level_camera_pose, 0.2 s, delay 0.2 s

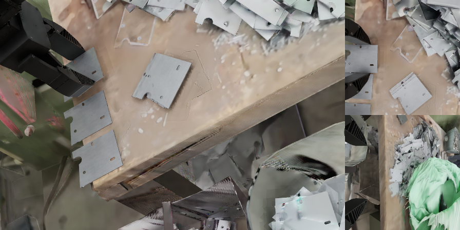R -50 585 298, -22 58 78, 96 0 27, 94. L -491 679 475, 12 99 4, 35 0 -94, 56. Camera 702, -41 80 44, 89 45 0
R487646324478558578596500527094 L377670369512599504535500406056

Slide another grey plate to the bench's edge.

L375672369512599504532500405046
